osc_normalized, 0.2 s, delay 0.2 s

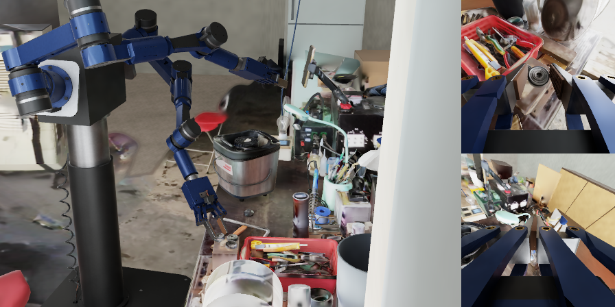R 615 28 514, 64 63 -44, 76 -60 25, 0. L 476 -241 117, 57 -54 -62, -68 -73 0, 33. Camera 857 -1698 969, -21 90 -37, 97 23 0

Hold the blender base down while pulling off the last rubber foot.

[0.000, 0.000, 0.000, 0.000, 0.000, 0.000, 1.00, 0.000, 0.000, 0.000, 0.000, 0.000, 0.000, 0.47]
